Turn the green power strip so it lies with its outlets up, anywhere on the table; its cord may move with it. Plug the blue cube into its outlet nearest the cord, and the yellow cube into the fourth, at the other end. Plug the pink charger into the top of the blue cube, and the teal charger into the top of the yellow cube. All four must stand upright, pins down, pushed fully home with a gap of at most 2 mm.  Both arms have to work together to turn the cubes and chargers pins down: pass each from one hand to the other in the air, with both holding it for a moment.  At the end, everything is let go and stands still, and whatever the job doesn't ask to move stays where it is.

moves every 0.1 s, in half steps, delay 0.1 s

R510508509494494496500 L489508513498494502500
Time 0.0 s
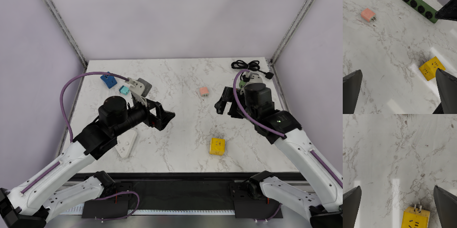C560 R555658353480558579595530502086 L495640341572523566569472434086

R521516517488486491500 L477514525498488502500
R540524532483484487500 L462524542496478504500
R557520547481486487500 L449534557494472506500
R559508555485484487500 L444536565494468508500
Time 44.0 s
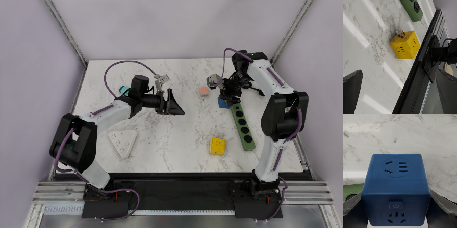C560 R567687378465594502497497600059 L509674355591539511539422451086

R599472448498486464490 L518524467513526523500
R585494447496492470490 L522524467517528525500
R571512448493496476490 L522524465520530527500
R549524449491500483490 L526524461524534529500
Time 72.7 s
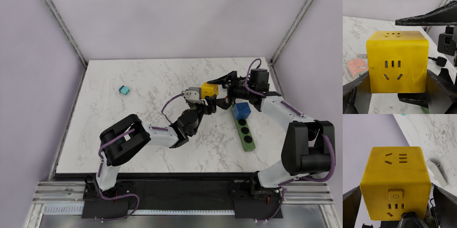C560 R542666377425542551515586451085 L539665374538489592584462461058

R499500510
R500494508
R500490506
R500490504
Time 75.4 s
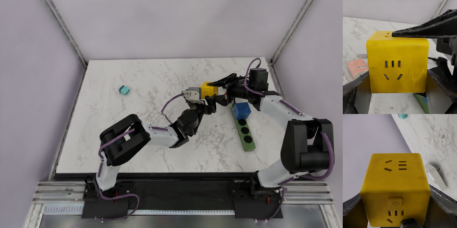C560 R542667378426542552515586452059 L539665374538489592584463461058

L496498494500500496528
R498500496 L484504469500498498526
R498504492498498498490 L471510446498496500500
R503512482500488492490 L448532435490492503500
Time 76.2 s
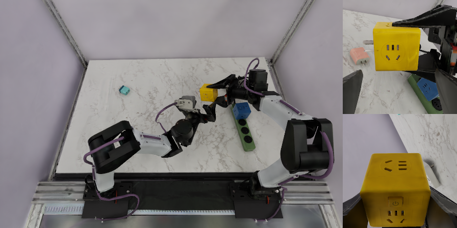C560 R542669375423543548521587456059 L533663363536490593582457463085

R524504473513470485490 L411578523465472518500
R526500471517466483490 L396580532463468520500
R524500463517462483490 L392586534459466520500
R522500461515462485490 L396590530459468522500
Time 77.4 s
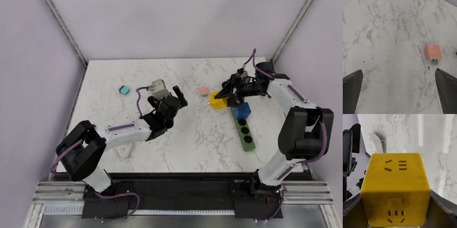C560 R551672369419553525554584494059 L499674377501530595589456513085

R523492451511462489490 L405556517461472514500
R525494451511462487490 L401556518461470514500
R529498450511462485490 L399560518459470514500
R529500452509464484490 L407560515459472516500
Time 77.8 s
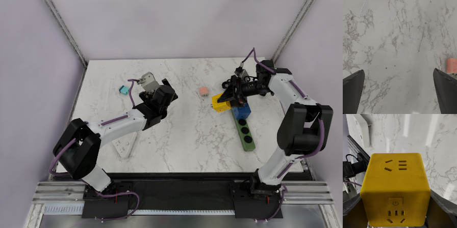C560 R554673366419556517558580511059 L487675382489542590586459530081

R533500452509464482490 L403566518457470516500
R533500452509462482490 L403576518453468517500
R531498452507466482490 L409580513453472517500
R533500450507464482490 L403578514453470517495
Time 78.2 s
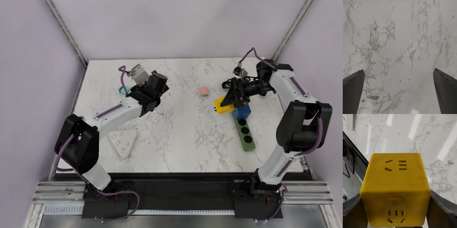C560 R557674363422561511561574529059 L476675389478552582581462546081

R535500448505462480490 L401576512451468515495
R533498452505466482490 L409570509453470515500
R535498450505464480490 L405570513453468515500
R535498446505462480490 L403572510451468515500
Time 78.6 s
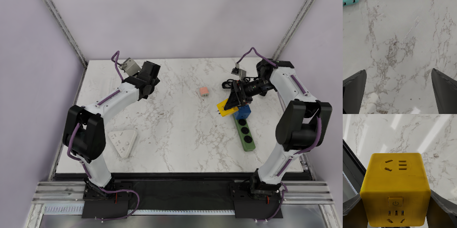C560 R561676361426567505562565544059 L465677396467563571573469561076

R533496448505464482490 L409568507455472513500
R533494448505464480490 L403568506453470513500
R533494446505462480490 L400568502449468513500
R531490446505464480490 L410564503451472513500
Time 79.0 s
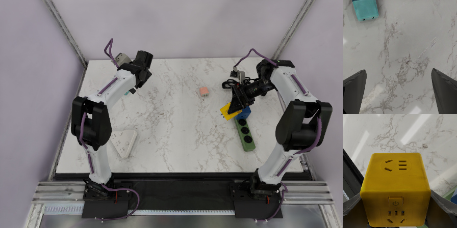C560 R565678358432574500559555559059 L454679405458571556563478575076

R531488442507460480490 L408574501453472513494
R534486440509456478490 L406586493451474513494
R530480440507462480490 L425580486457480512500
R532480434507458478490 L437578486463486510500
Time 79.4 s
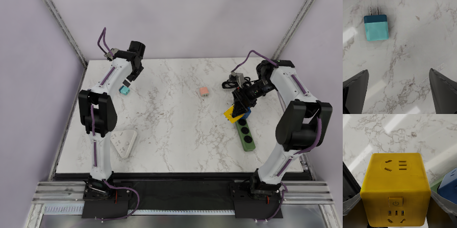C560 R570680357439580497554544572059 L443683413452576544553485583071

R532480426509454477490 L447576479469490510500
R535486418509448475490 L463562480475494511500
R539488416510446473490 L469554478479496511500
R541490418510444471490 L473550476479496511500
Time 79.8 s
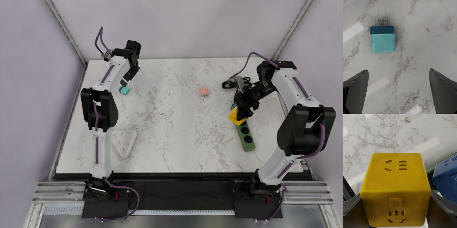C560 R573680354447585496545532583059 L440686413451578540551489585071

R543490422512444471490 L475548477479498511500
R542492424512444469490 L475548477479498511500
R544494428514442469490 L475548477479498511500
R546494433516442469490 L475544477481496509500
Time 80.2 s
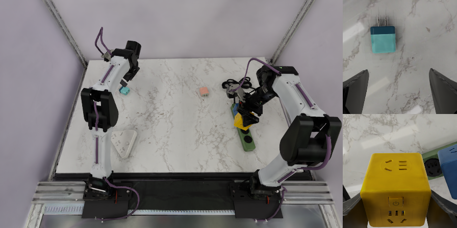C560 R578681348459591495528518594059 L440687413451578539551490585071

R546496435516442469490 L477534479483498509500
R546498441516444469490 L483516483490498507500
R545500447516444467490 L491504489494500506500
R537510452510456473490 L496500494
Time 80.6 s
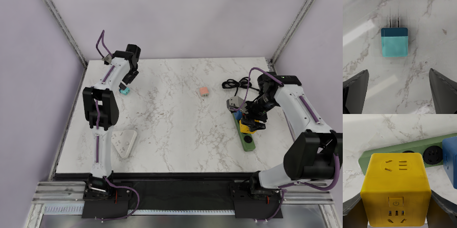C560 R583682343472596500508502600059 L437692411448579532550497587071

R528518458505466478490
R520522463499476484490
R516518467497482488490
R512512467493486490490
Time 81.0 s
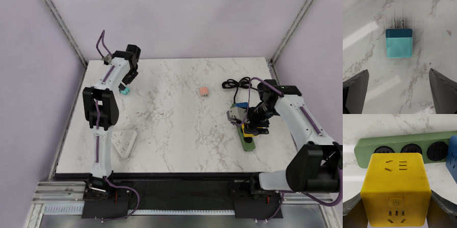C560 R585686340479598503495496600059 L437692410447579531550499587071

R510508465490490491490
R510508461488492491490
R509510456486494493490
R509508456486494493490
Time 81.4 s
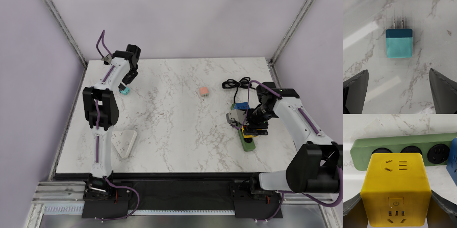C560 R586688340480598504493495600059 L437692410447579531550499587071

R508502458486494493490
R508498460488494493490
R508494462488494493490
R508494460486494493490
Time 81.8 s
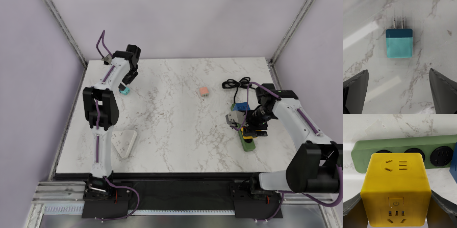C560 R586690340480598503493495600059 L437692410447579531550499587071

R508494460486494493490
R508494460486494493490
R508494462488494493490
R506494464488494495490
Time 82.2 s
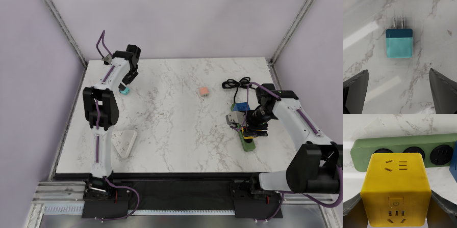C560 R586690339481598504492495600059 L437692410447579531550499587071

R504498468488496497490
R501502476490498499490
R499504486492500500490
R498502494
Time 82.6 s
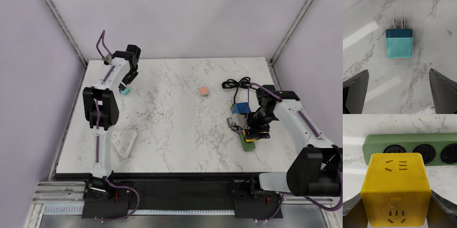C560 R587689336483599499490499599059 L437692410447579531550499587071

hold
hold
hold
hold
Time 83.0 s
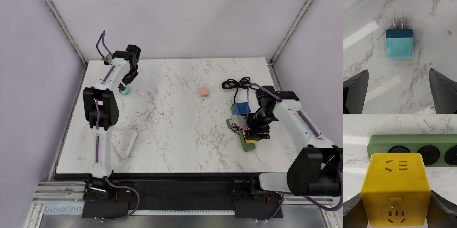C560 R587689335483599498489500599059 L437692410447579531550499587071

hold
hold
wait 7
R500502504 L498510506
R500502504 L493520510
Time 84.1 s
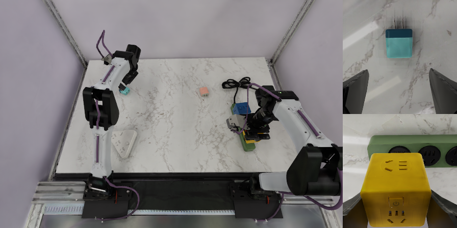C560 R587689335483599497490501599059 L437692410447579531550499587071

R502508506 L485546519
R502512504 L479564523498498500500
R502512504 L477560517
R502514500 L471562512494498500500
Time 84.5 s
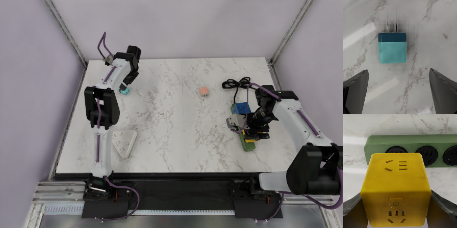C560 R587690336483599498490500599059 L436697413447579532550498587071

R502514496 L471552508
R502516494 L471544510
R502514492 L478536505
R502514492 L478538501
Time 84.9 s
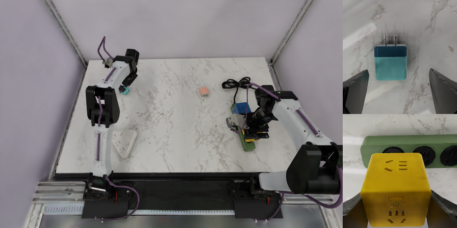C560 R587690337483599499490499599059 L433703415447579532549498587071

R502512492 L480540497494500502500
R502514492 L480538495494500502500
R502512492 L478538495492500500500
R500512492 L478536493492500500500
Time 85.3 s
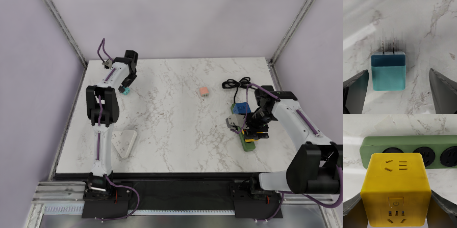C560 R587691337483599499490499599059 L432706417447579532549498587071

R500512492 L478534493492498500500
R500510492 L478532493494498500500
R502508492 L484528493
R502504496 L486520493
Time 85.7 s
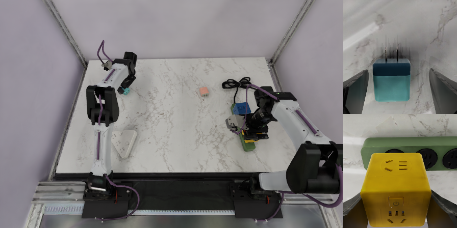C560 R587692336483599498490500599059 L430709416447579530549500587071

L488516491
L489518489
L489518487494500500500
L489518487494500500500
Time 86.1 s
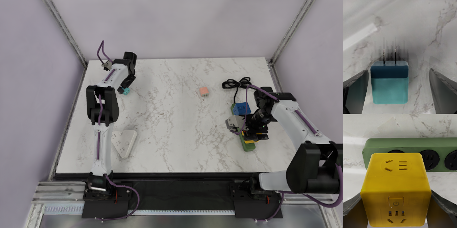C560 R587692336483599498489500599059 L430709417447579531549499587071

L491514487
L494506494
hold
hold
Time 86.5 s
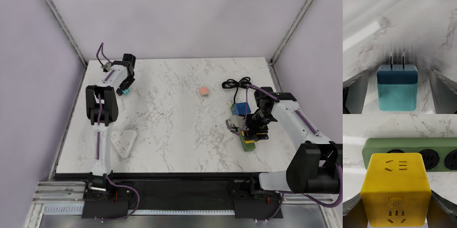C560 R587692336483599498489500599059 L428711416447580528549501587071

hold
hold
L500498500500500500460
L500498500500500500460
L500498498500500500460
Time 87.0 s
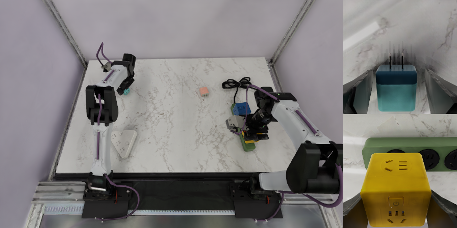C560 R587692336483599498489500599059 L428711416447580529549501587041

L500498498498500500460
L500498498498500500460
L500498498498500500460
hold
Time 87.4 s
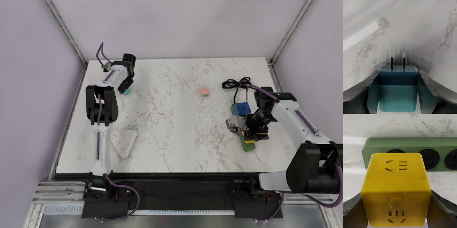C560 R587692336483599498489500599059 L428711416447580529549501587042

hold
hold
hold
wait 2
L500498504
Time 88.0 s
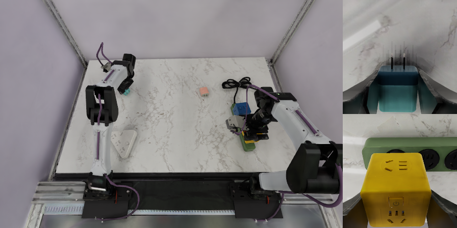C560 R587692336483599498489500599059 L428711415447580528549502587042

L500498506
L500498506
L500498506
L500498506
L500500506
L500500504
